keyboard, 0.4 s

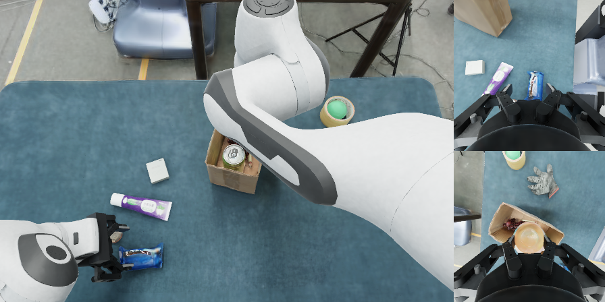R 61 636 355, 1 100 2, 23 1 -97, 60. L -234 770 77, 45 89 9, 24 -2 -97, 78. Camera 871, 0 92 39, 100 0 0

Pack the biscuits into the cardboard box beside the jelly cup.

R> a1 f41 w1 x40 L> a27 f16 s22 i1 e4 l3
